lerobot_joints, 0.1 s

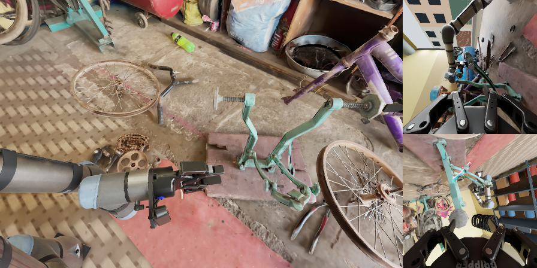R joints -91 -127 -51 -177 159 21, 568 -339 410, -34 94 -3, -90 -32 29, 88. L joints -103 -105 -144 67 41 91, 340 25 302, 46 -88 -3, -3 2 -100, 58. Camera 152 4 751, 54 19 -82, 33 -94 -1
{"right_j1.pos": -90.7, "right_j2.pos": -127.5, "right_j3.pos": -50.6, "right_j4.pos": -176.7, "right_j5.pos": 159.4, "right_j6.pos": 21.3, "right_grip.pos": 100, "left_j1.pos": -103.5, "left_j2.pos": -105.1, "left_j3.pos": -144.5, "left_j4.pos": 66.6, "left_j5.pos": 41.2, "left_j6.pos": 91.0, "left_grip.pos": 66}

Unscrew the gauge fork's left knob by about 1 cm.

{"right_j1.pos": -91.4, "right_j2.pos": -130.5, "right_j3.pos": -48.0, "right_j4.pos": -180.9, "right_j5.pos": 162.2, "right_j6.pos": 21.2, "right_grip.pos": 100, "left_j1.pos": -105.2, "left_j2.pos": -107.9, "left_j3.pos": -141.8, "left_j4.pos": 68.1, "left_j5.pos": 40.0, "left_j6.pos": 94.6, "left_grip.pos": 54}
